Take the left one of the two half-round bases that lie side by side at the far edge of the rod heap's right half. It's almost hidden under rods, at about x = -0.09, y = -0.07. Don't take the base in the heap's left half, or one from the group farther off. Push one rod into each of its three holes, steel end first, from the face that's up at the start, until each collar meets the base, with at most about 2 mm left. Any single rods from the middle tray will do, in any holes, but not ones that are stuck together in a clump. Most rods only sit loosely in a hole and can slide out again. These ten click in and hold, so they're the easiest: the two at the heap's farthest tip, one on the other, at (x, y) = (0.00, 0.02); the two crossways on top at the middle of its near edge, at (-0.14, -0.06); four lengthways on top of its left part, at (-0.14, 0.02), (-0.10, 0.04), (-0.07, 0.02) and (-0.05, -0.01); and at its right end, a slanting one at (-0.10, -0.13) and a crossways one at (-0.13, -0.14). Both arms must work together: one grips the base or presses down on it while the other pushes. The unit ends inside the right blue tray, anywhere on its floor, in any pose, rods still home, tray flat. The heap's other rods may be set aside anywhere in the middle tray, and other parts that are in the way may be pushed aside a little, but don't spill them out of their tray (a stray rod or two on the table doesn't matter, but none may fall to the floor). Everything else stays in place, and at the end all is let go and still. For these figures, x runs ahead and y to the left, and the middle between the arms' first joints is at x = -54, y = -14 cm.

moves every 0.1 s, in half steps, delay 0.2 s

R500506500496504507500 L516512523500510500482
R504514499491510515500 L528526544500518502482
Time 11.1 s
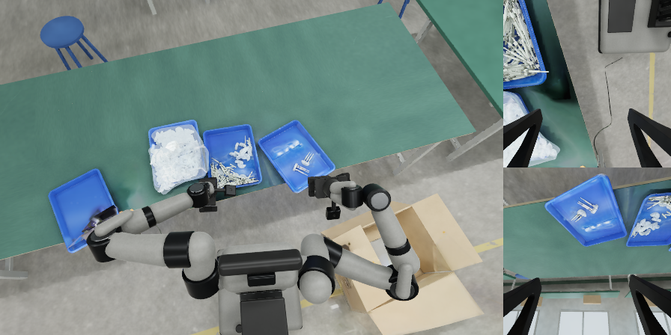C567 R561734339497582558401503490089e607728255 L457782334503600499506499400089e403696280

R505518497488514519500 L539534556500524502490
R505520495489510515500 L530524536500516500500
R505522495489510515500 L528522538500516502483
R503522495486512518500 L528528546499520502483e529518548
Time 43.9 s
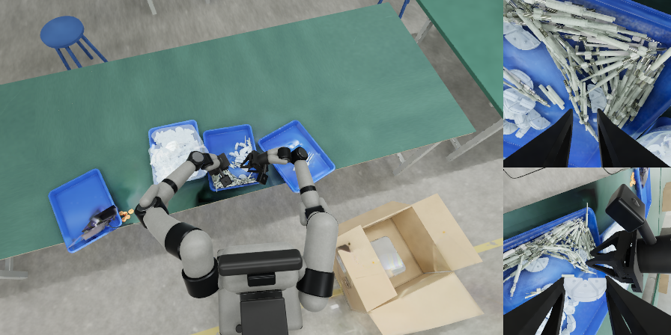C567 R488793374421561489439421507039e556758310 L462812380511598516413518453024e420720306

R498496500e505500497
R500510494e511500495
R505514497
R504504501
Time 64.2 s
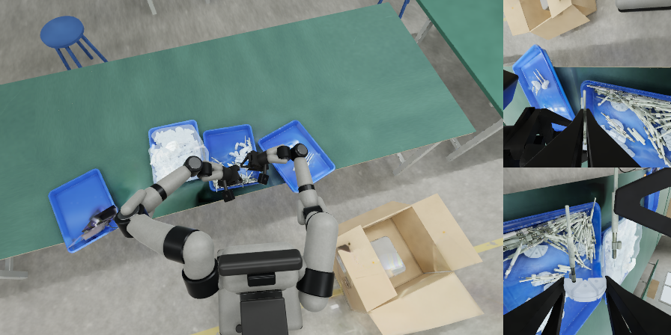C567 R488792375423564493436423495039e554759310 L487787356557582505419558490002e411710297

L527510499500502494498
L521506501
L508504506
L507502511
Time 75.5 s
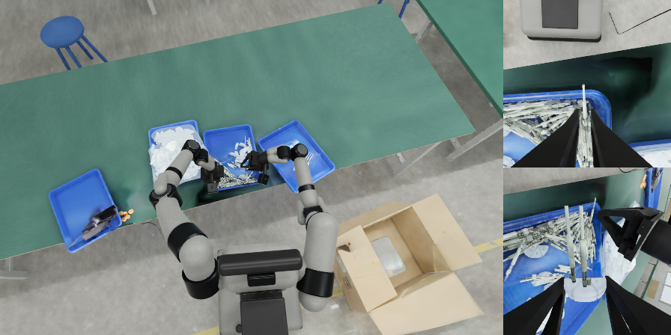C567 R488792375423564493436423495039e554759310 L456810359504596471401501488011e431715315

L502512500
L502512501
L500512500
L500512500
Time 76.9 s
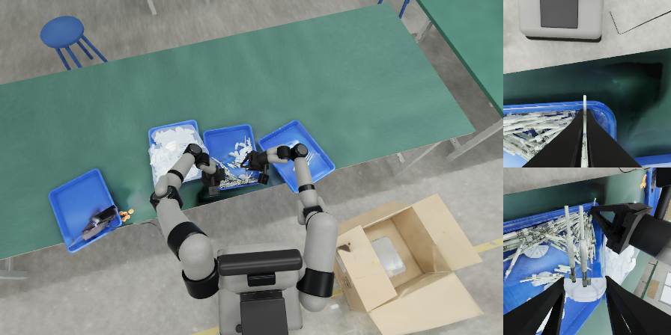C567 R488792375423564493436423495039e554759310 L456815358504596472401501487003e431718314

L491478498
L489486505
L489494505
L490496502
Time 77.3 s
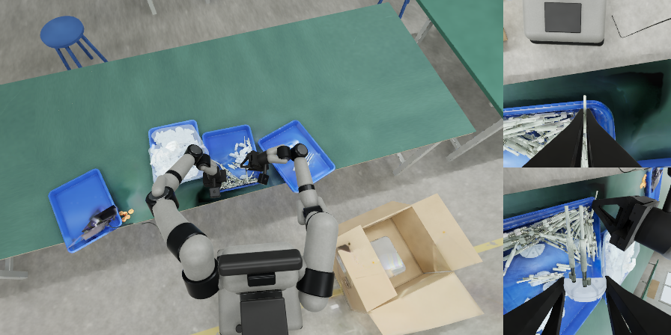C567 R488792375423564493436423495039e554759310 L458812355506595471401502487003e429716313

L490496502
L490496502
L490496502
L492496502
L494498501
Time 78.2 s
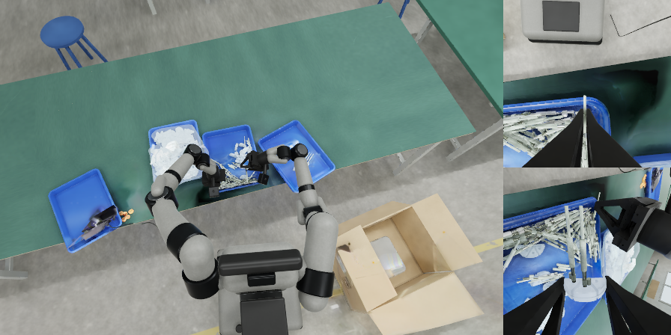C567 R488792375423564493436423495039e554759310 L457812356505596471401501487003e429715313

hold
L500502502491500498497
L500506502481500497497
L509510504476500496497
L517518496476502496497
L518518489485504498497
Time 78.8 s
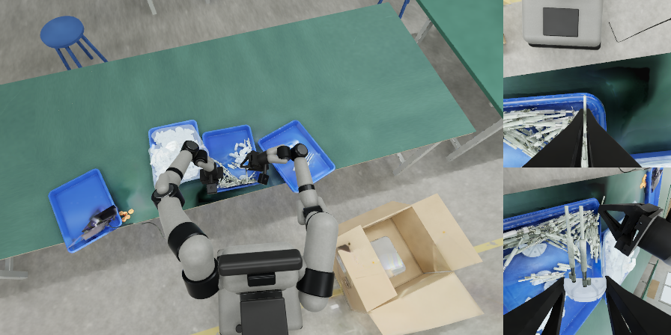C567 R488792375423564493436423495039e554759310 L455811357506593464401501486003e434717316

L519516479489504497497
L515512480495502497497
L510506483
L506500490
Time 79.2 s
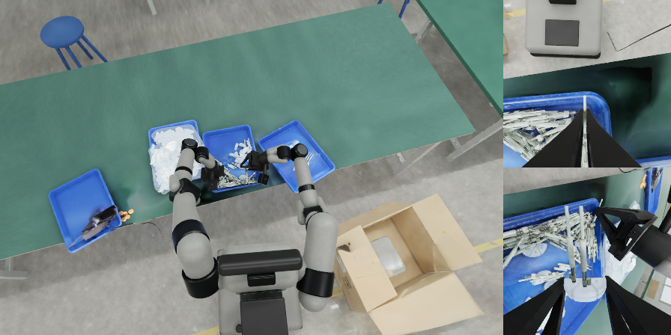C567 R488792375423564493436423495039e554759310 L456812357505590457401500488003e444721321

hold
L502498501
hold
L504500501
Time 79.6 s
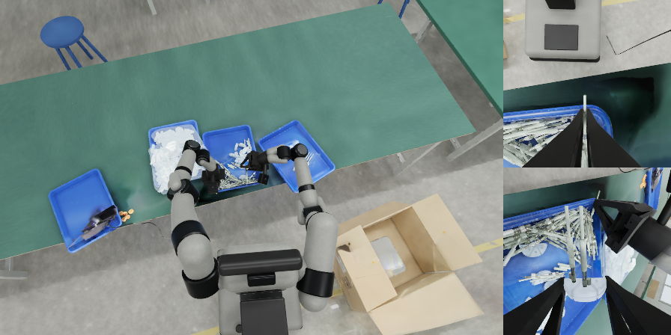C567 R488792375423564493436423495039e554759310 L456813355505590456401500488003e443720320

L504500501
hold
L503500497
L504498493
L503496495
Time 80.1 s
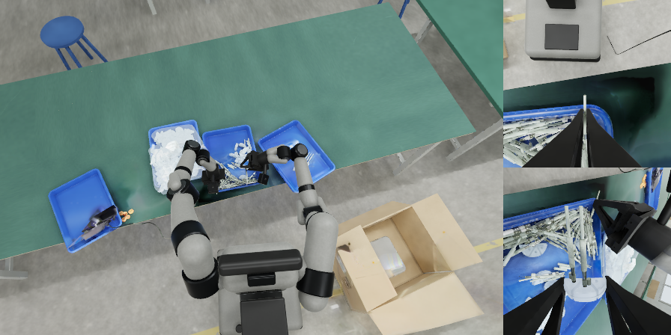C567 R488792375423564493436423495039e554759310 L457813354506590456401500488003e443720320

L500492498
L501492496
L501496496
hold
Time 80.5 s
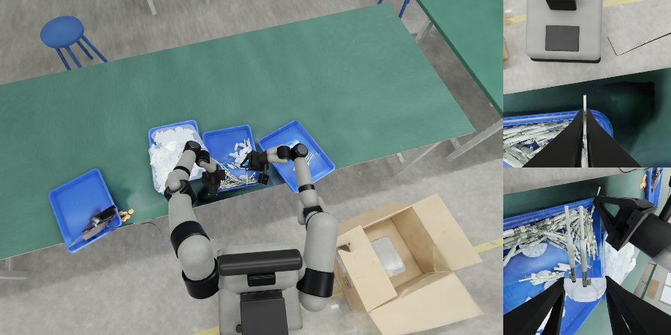C567 R488792375423564493436423495039e554759310 L457812353506590456401500488003e441719319

hold
hold
hold
hold
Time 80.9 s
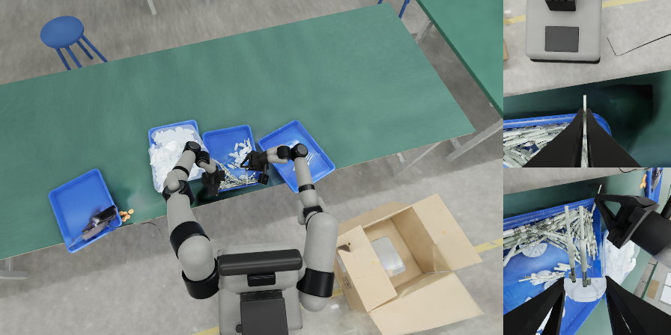C567 R488792375423564493436423495039e554759310 L457812352506590456401500488003e439717318

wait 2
L500488500509500502497
L501476498519500503497
L496476499515500500497
L484486504
L492500500
L497502497
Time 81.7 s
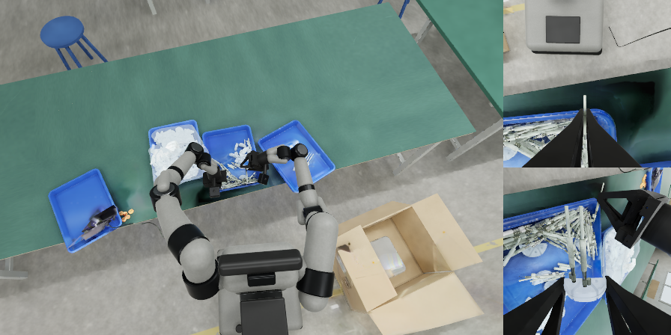C567 R488792375423564493436423495039e554759310 L458809352505593464401501488003e432711315

L497502497
L497502497
L498502499
hold
hold
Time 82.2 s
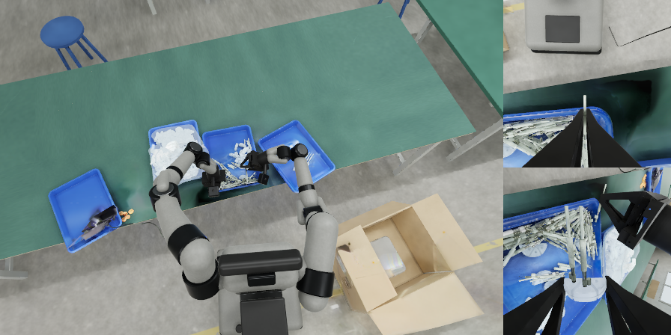C567 R488792375423564493436423495039e554759310 L458808353505593464401501488003e432711315

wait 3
L502474500
L504448499
L524438504511498493497
L544442511521496484497
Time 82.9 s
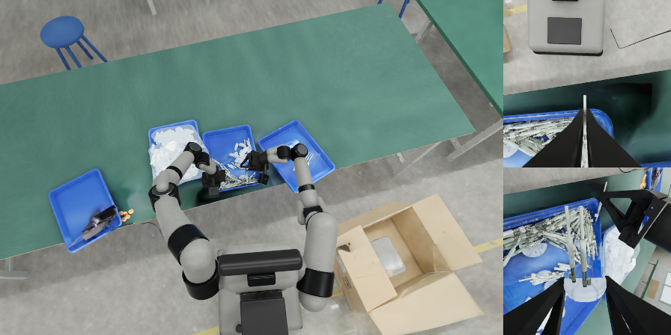C567 R488792375423564493436423495039e554759310 L458807351507593463401502487003e431710314

L559456504523496476497
L556464500523496476497
L533476500515496486497
L535474501515496486497
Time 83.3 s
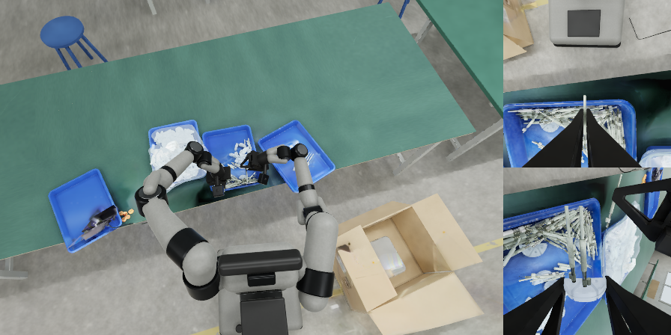C567 R488792375423564493436423495039e554759310 L469797352519595475402517487003e425702310

L552470503520496481497
L541476498515500486497
L535478499514498488497
L537478501515496486497
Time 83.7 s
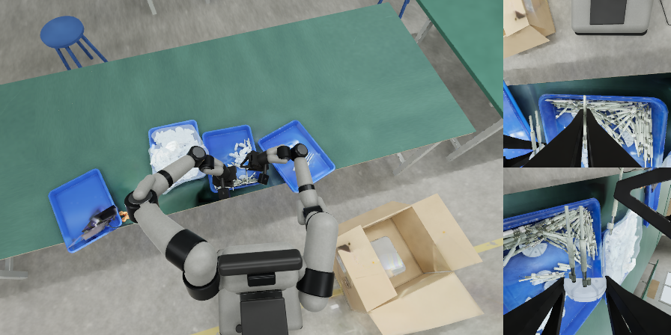C567 R488792375423564493436423495039e554759310 L478791353532594486405530488003e420699305

L543476497514498484497
L522486498510500491497
L515502502505500495497
L516510506
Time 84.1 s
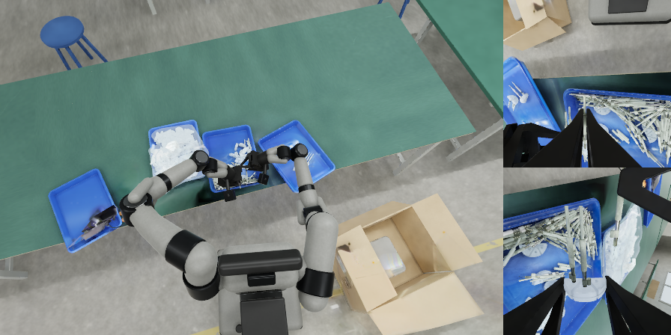C567 R488792375423564493436423495039e554759310 L486787353541591496409540490003e417698303

L522512505503498497497
L524508506
L516506504
L512502505
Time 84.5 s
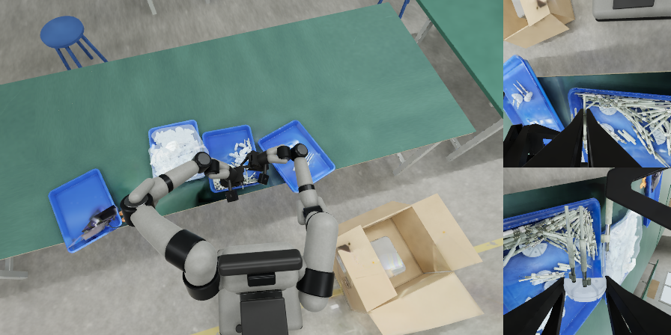C567 R488792375423564493436423495039e554759310 L488789354542591498410542490003e418699303

L506500509
L501500512
L503500512
L504500507
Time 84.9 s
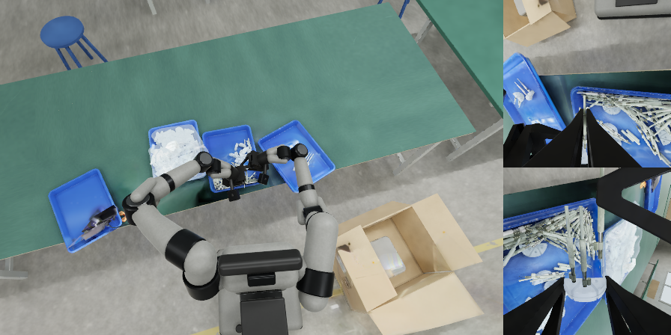C567 R488792375423564493436423495039e554759310 L489789355543590499410542490003e418700304

L503500505
hold
hold
hold
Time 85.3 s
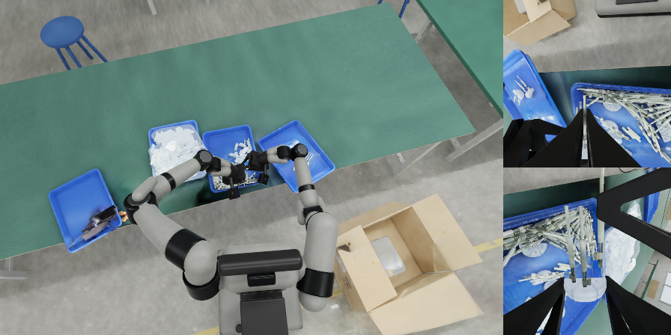C567 R488792375423564493436423495039e554759310 L489789357543590499410542490003e419701305

hold
hold
hold
hold
hold
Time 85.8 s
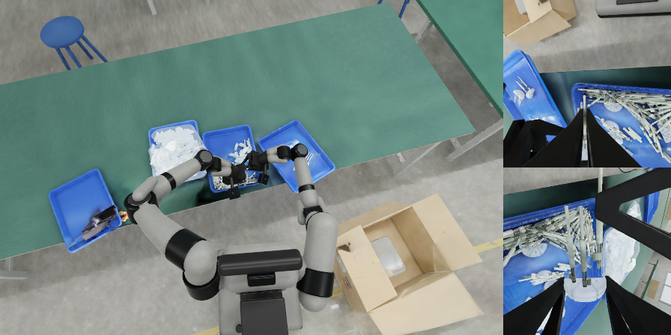C567 R488792375423564493436423495039e554759310 L490789357543590499410543490003e419701305

L501502504
L500502508
L499500511
L499500511500500498497
L499502511
L499502504
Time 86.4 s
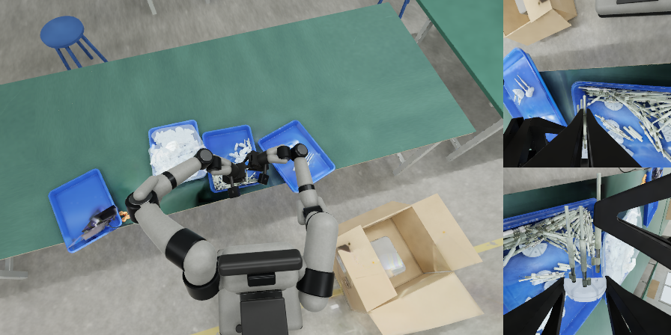C567 R488792375423564493436423495039e554759310 L490789358543590499410543490003e420702306

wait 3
L505498503
L505496505500502500497
L503498512
L498500515
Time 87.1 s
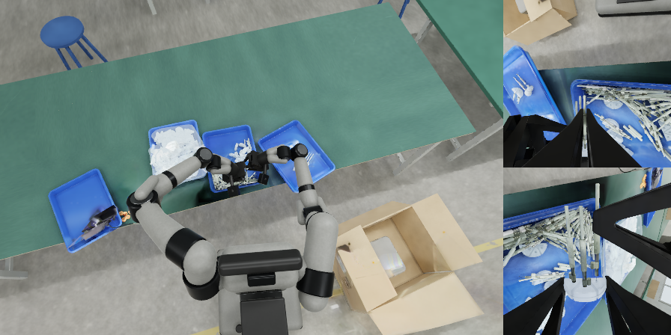C567 R488792375423564493436423495039e554759310 L490789359543590498410543490003e420702307

L498500515
L499500513
L501498512
L500498516
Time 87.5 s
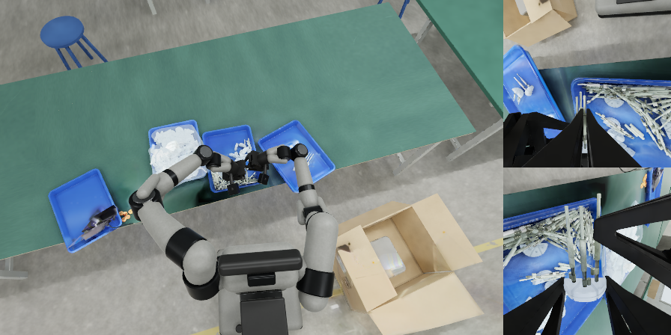C567 R489792375424564493436423495039e554759310 L489789361543590497410543491003e422703308

L499498519
L497498521
R497498497 L497498521
R497498497 L497496519
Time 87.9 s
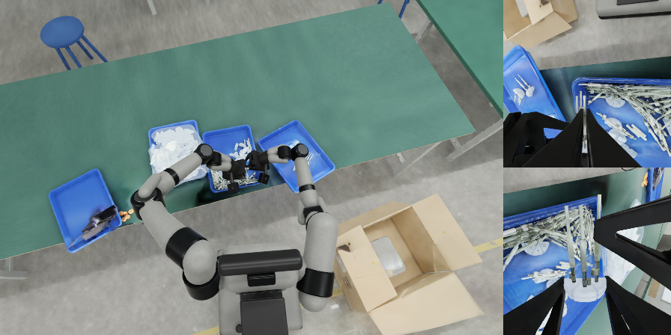C567 R489792375424564493436424495039e554759310 L490789361544590495410543491003e422704309

R495498497 L495496520
R495498495 L494496518
R495498497 L496496516
R495498495 L496498516
R495498497 L496498516
R495500497 L496496516
R497500497 L496496516
R497498497 L496498516
L498498509
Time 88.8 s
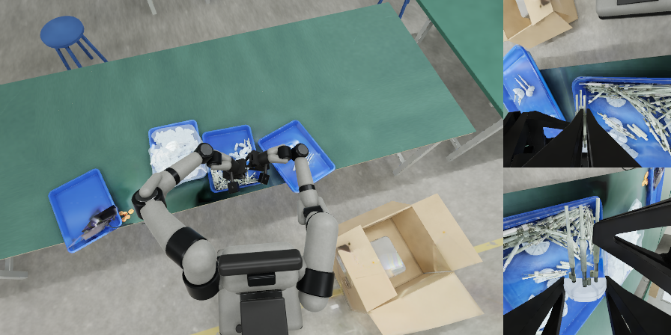C567 R489792375424564493436424495039e555759310 L490790362544590496410543491003e423704309

L498498509
L498498509
L498498507
L498498509
L498498509
L498498509
L498498509
L498498507
L498498507
L497498505502498501514
L499498502502498501506
L500498500502500500511
R505502505 L499500490500502500505
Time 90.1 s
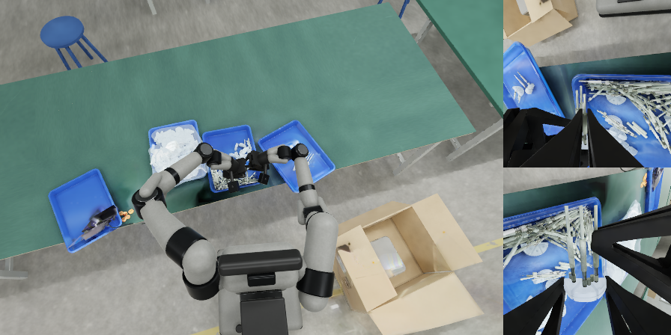C567 R489792375424564493436423495039e555759310 L490790364544590497410543491008e423704309

R505502505e526490504 L484474487498502500505
R505502503e532486504 L471448485
R535508518500508485490 L451442479499500513500
R561508536501516479490 L439452472498500525500
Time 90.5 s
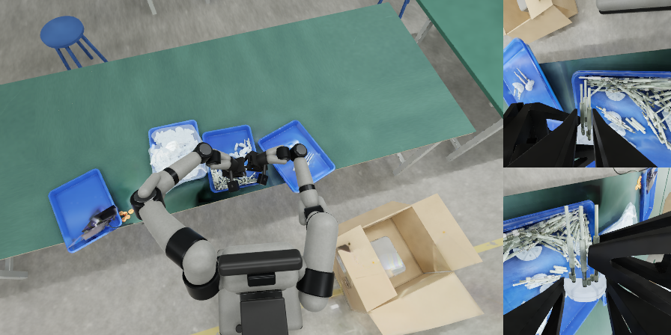C567 R487792374422562491438422495039e556758310 L488787364544590498411544490015e422702308

R558510533501514479490 L447468470496502524500
R554512527501514479490 L447468472498500523500
R559512530500516477490e553468505 L443468463497502528500
R557510529501514479490e550466508 L446470466496502526500
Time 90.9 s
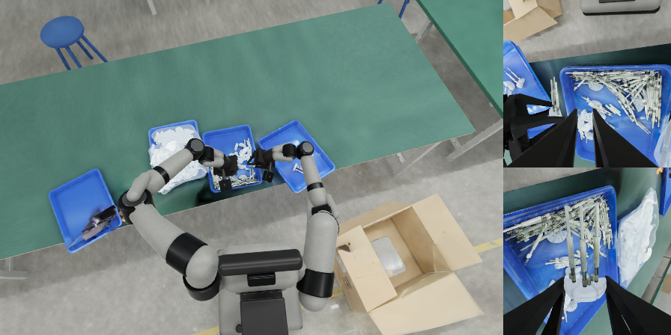C567 R497794379430571498429430501039e563755311 L479778360532595498406531490015e419692303

R562508532501514479490 L469480485499500513500
R562508534500516477490 L491494488
R555510529501514479490 L499504488
R557512529501514479490 L499504488
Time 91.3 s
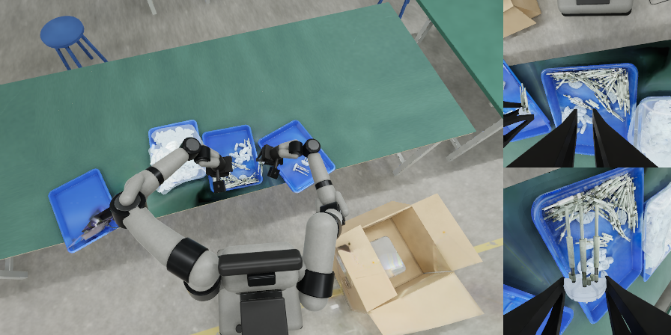C567 R508796384441581504420441509039e570751311 L471773357519598498402519490015e418685299

R564514531500516477490 L499504488
R560510532501514479490 L499504488
R560510532503516479490 L498502492
R567512537502518477490 L499500496
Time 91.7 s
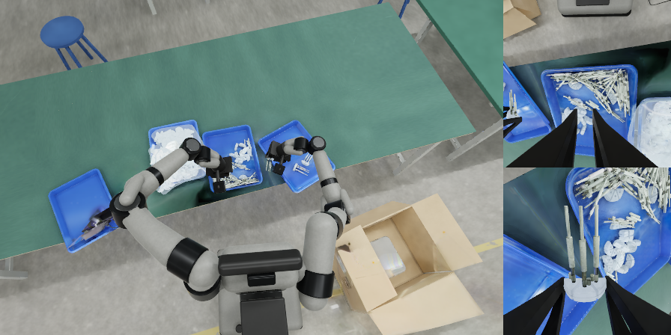C567 R519797389453588507414452517039e573748312 L471773357519598497402519490015e418685299

R564512533503516479490
R563510538502518477490
R568514538501520473490
R553512530503514479490
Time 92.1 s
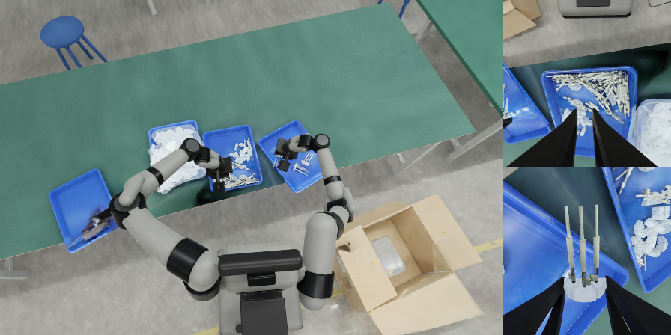C567 R530800394467594511410465526039e574745313 L471773356519598497402519490015e418685299

R546520527505508486490e490494511
R547530531504508491490e482494517
R537528524503506495490
R515524519
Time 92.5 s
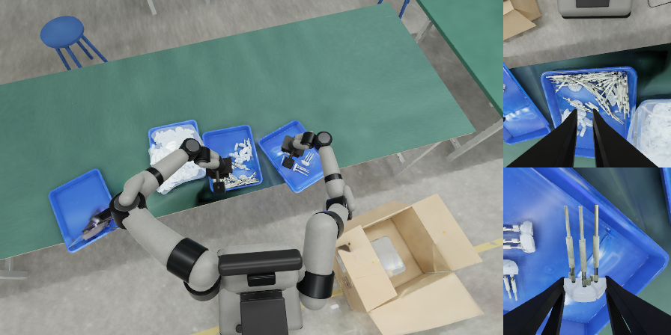C567 R541805399481597512409478535039e573744315 L471773356519598497402519490015e418685299

R511520520506498500490
R515522519
R514518515
R510510516
